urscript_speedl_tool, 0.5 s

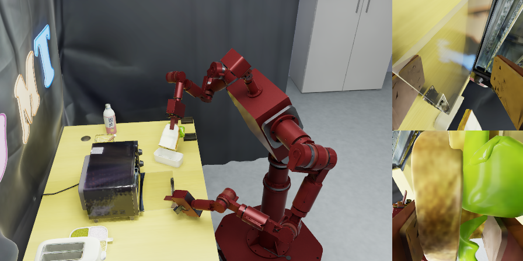R -121 1170 1735, -14 75 -64, 34 65 68, 29. L -117 1289 1302, -76 41 50, -50 -87 -5, 51. Base. Camera 1346, 0 56 83, 100 0 0

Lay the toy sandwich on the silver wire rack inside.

speedl(in_tool([-0.003, -0.025, 0.017, 0.01, 0.02, 0.00]), a=5) # right
rq_move(255) # right
speedl(in_tool([0.000, -0.001, 0.000, 0.00, 0.00, 0.00]), a=5) # left
rq_move(85) # left
set_base([0.000, 0.000, -0.002])
